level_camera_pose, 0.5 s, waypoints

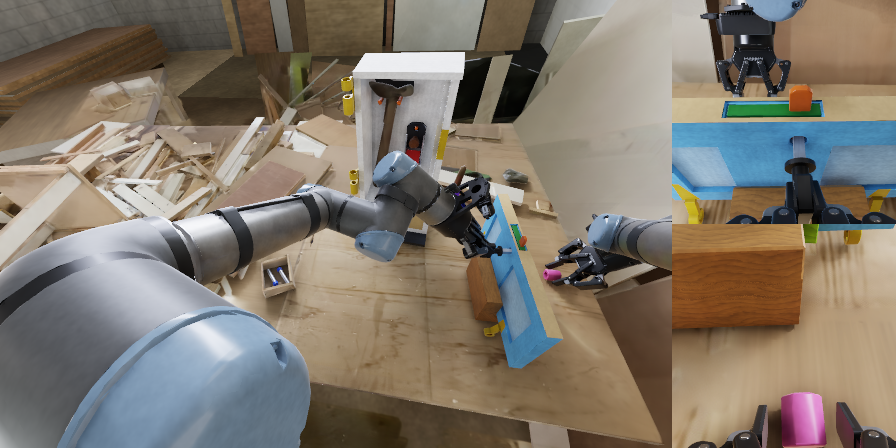R 528 715 403, -61 79 10, 17 0 99, 51. L 286 530 373, 71 70 -12, -16 -1 -99, 13. Camera 734, -8 74 67, 99 10 0
R632679351439579510517500599051 L572632343571570488484499401013

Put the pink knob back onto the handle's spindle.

R632679351439579509515500599050 L574633343571570488484499401000
